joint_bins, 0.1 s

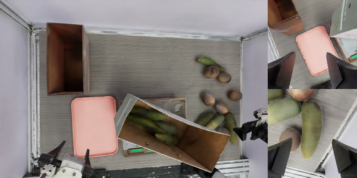R joints -43 93 73 -60 -20 -60, 250 -494 111, 36 14 -92, 33 -94 -1, 83. L joints 7 78 114 -79 23 20, 283 290 381, 71 -29 -64, -38 -93 0, 65. Camera 455 204 852, -1 -17 -99, 0 -99 17

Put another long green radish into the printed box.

129 129 129 128 131 130 242 128 128 128 128 128 128 189
